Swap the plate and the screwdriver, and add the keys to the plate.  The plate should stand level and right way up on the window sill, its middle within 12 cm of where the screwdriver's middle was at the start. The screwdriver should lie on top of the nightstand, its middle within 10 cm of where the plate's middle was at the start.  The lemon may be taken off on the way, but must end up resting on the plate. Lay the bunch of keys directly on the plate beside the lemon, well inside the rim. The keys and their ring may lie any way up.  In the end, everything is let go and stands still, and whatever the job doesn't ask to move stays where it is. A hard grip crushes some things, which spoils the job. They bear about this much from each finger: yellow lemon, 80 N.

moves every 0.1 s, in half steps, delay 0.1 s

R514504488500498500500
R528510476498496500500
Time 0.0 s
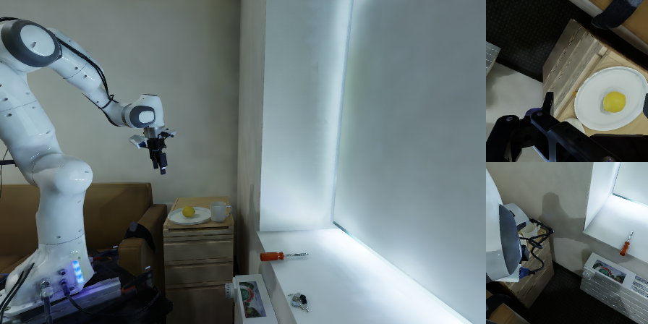C508 R405555524500598520438484577088e358453408

R557520449498492500500
R581528426496486499500
R610536403496482497500
R625540385494480497500
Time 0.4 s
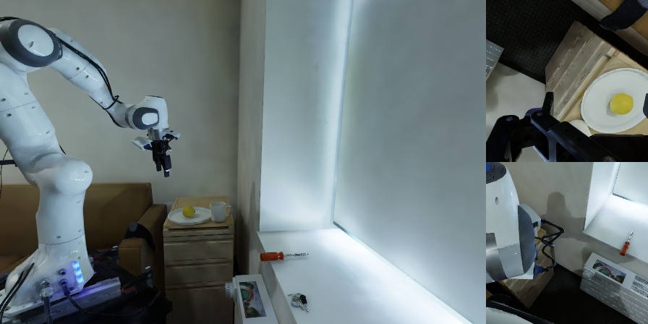C508 R416559515498598518434485574088e359453408

R632542376494478497495
R633542374494478497495
R630544376494476497495
R630546378492476497500
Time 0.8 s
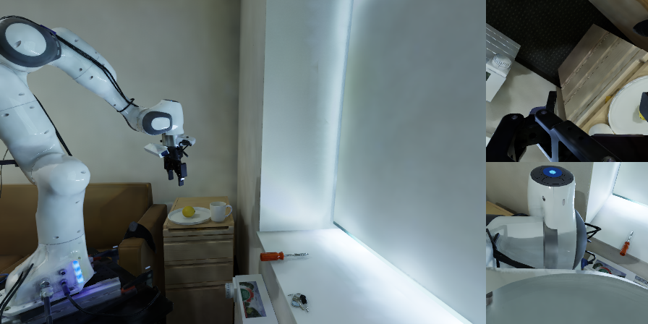C508 R436565497497599516428487568082e362453408

R632548380492474497500
R635548383492474497500
R641546386492476497500
R646546389493476495500
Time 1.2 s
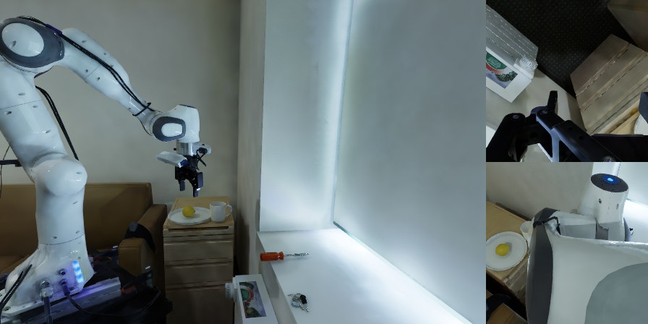C508 R454572478496599513421489560082e369453411

R651546387493476495495
R651548387490474496495
R653548386490474496494
R653550386490476496500
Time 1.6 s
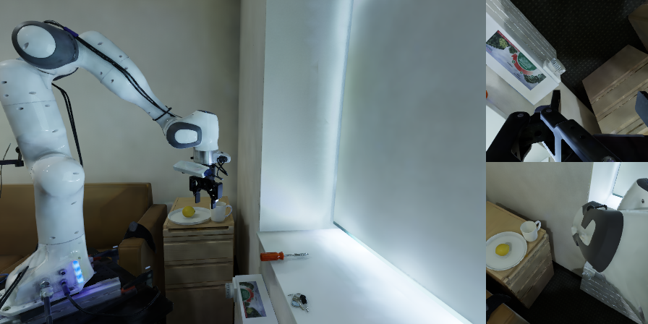C508 R471578463496599510415491552076e379453417

R653550388492476497500
R654550390492476499500
R654552390494476499500
R657552388494476499500
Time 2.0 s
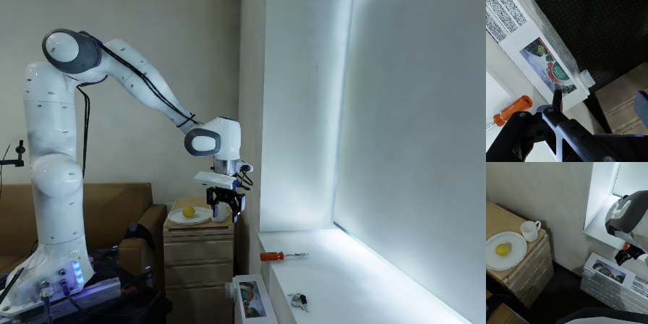C508 R493585443497600506409495542074e395458426

R655552388494476501495
R651552385494476501495
R648552389493476503495
R648554391495478503500
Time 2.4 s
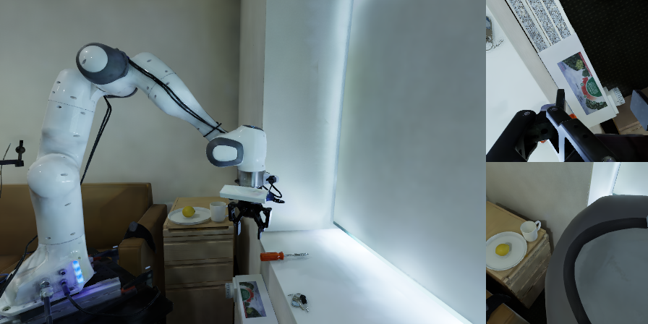C508 R511591427497600501406497534069e410466431

R640562402497480504500
R635572411497482504500
R618582427500486502500
R606588437502490502500
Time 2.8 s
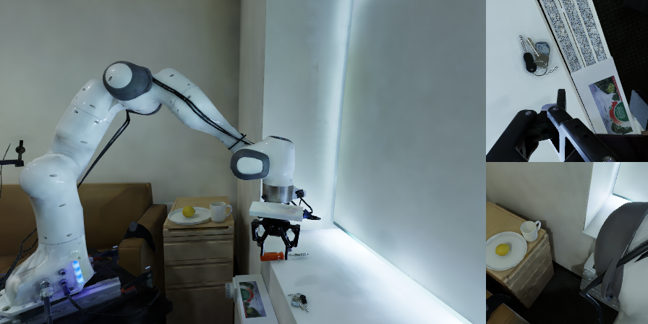C508 R530602409497600497403498526067e427480431

R587580456504494503500
R570566469506496503500
R549540486506496501500
R533518499506496501500
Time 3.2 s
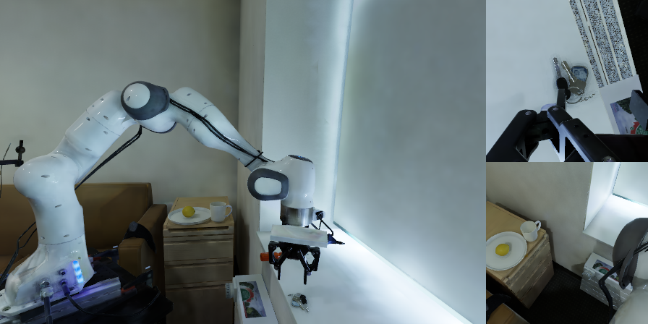C508 R538612403496600496403497525067e436490429

R521500508506496501500
R514492511506498501500
R511492510506498501500
R507494507506498501500
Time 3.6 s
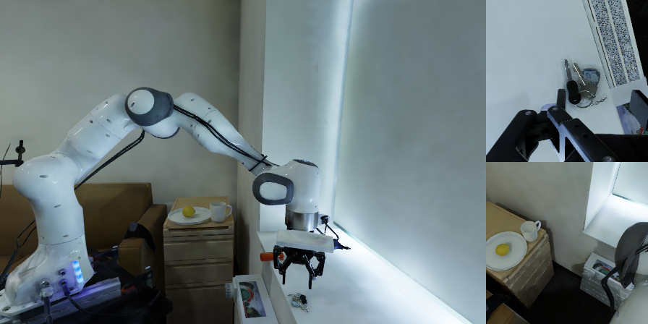C508 R540612404496600497403497524067e437493428

R505498505
hold
hold
hold
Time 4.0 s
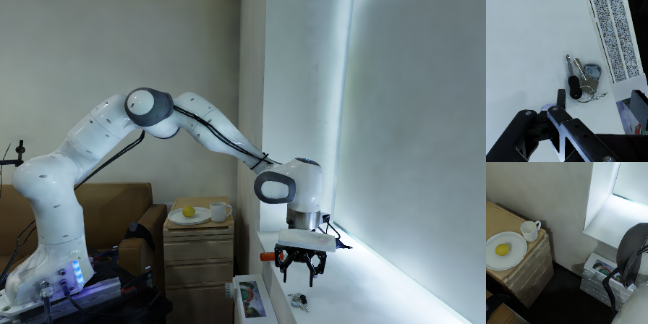C508 R540612404496600499403496523067e438493427

hold
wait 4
R502508502
R504516503
R507532507
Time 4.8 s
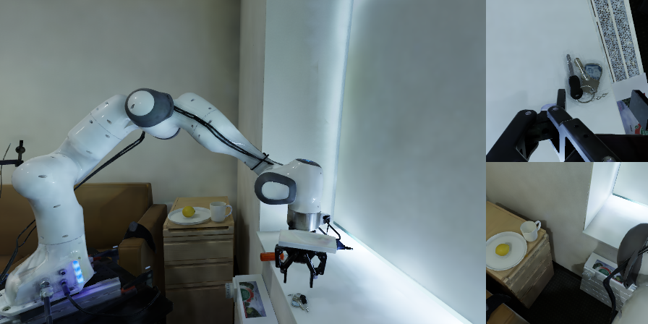C508 R540613405496600499403496523067e438494427

R511544508
R513540506
R514540502498502498495
R514534498499504496495
